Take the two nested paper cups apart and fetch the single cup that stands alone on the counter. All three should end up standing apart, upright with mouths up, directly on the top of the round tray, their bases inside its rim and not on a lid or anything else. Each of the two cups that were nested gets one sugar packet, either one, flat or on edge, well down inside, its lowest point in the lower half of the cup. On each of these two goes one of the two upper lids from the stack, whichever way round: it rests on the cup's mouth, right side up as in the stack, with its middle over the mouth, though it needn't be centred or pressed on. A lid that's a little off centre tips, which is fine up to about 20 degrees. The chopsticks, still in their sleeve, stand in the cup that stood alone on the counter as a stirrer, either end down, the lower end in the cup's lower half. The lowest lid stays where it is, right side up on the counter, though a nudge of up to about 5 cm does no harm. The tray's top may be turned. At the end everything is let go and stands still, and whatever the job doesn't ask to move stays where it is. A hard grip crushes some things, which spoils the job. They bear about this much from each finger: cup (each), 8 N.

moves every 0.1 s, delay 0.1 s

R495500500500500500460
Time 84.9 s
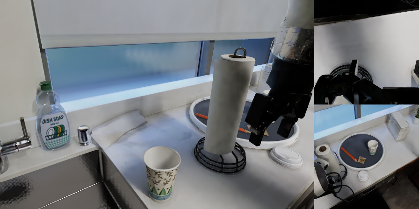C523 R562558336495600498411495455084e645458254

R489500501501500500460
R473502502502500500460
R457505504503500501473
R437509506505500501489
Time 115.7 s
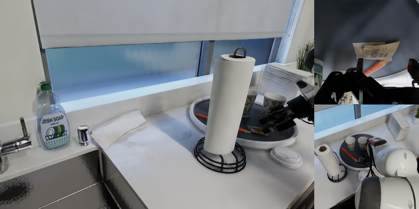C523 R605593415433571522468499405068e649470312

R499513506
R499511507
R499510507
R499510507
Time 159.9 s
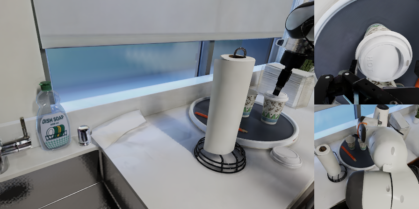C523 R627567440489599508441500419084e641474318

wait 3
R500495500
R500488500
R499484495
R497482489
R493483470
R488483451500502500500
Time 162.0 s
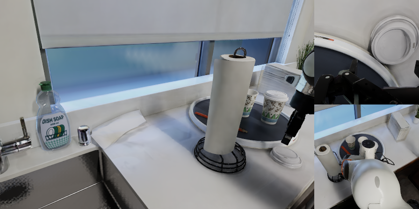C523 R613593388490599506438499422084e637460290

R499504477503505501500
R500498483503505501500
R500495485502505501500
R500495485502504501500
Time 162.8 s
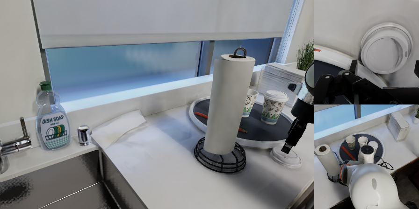C523 R613594384489599508435499424084e637459287

R503499491
R502500496
hold
R500502502
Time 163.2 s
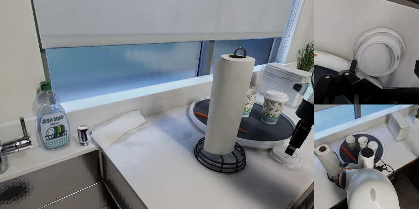C523 R613593381489599509434500425084e637458284

R500502503
R500502503
R500502503
R500502503
R500502503
R500502503
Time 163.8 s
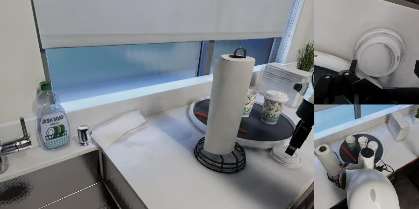C523 R613593381489599509434500425084e637458284

R500502503
R499502503
R499502503
R499502503
R499502503
R499501503
hold
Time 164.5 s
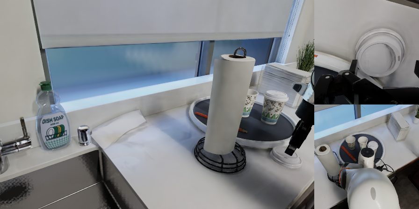C523 R613594382489599509434500425084e637459285

hold
hold
hold
R502504499
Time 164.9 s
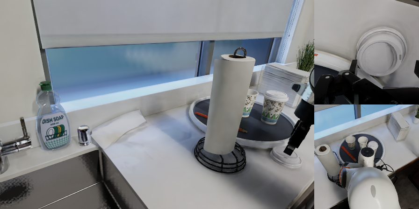C523 R613594382489599509434500425084e637459286

R502509500
R502515501
R503520501
R503520500
R502517499
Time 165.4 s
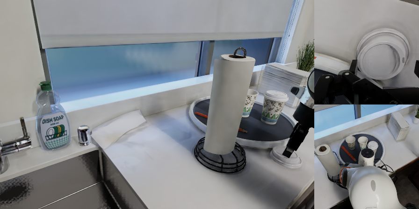C523 R613599383489599509434500425084e637460289

R502510499
R501505499
hold
hold
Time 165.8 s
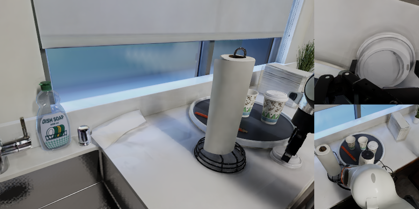C523 R613601383489599509434499425084e637460292

hold
hold
hold
R501499499
R501499498
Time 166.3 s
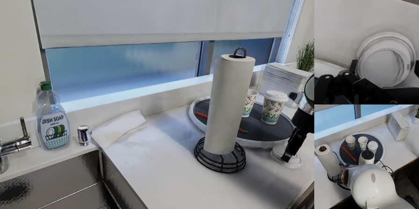C523 R613601383489599509434500425084e637460292

R501499498
R501499498
R501499498
R501499498
R501499498
R501499498
R501499498
R501499498
R500499498
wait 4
R500498499
hold
hold
hold
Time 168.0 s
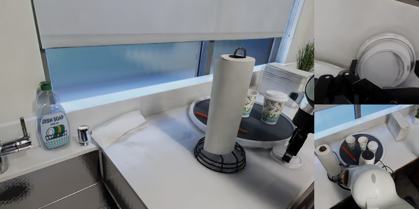C523 R614601383489599509434500425084e637460291

hold
hold
hold
hold
R499501500500500500482
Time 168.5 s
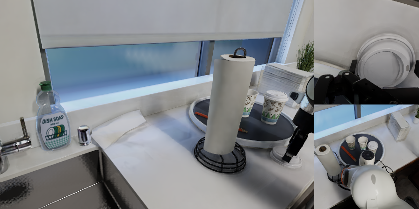C523 R614601383489599509434500425084e637460291

R499501500500500500482
R499501500500500500482
R500501501500500500490
R500501501500500500490
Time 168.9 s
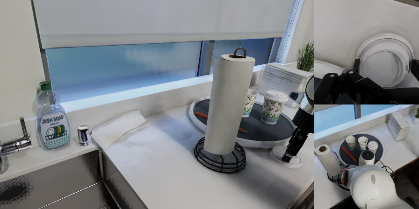C523 R614601383489599509434500424077e637460290

R500501501500500500490
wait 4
R500495501
R500490501
R499479503
R498469506
R494456518
R491446530
R488439546
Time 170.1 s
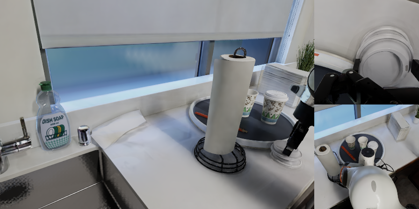C523 R613592385488599510435500424076e637459287

R486436559
R488440566498502498490
R491446571498502497490
R493457578497502497490
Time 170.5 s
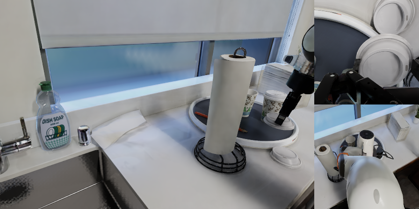C523 R608570401487598512436500423076e637459288

R495467585497502497490
R498477592496503497490
R499483597496503497490
R501490595496503496490
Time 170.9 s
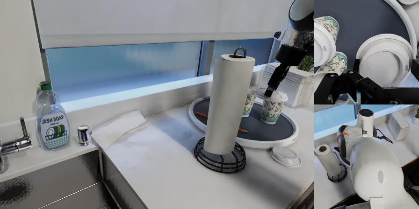C523 R605557422486598511436500423076e637464301

R502494593497503496490
R503499581497503496490
R505502571497504496490
R507505554498504496490
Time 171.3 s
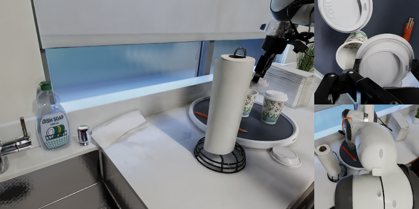C523 R603554445486598510437499422076e635475320

R508506541498504496490
R510506527499504496490
R511505518499504496490
R512504512499505496490
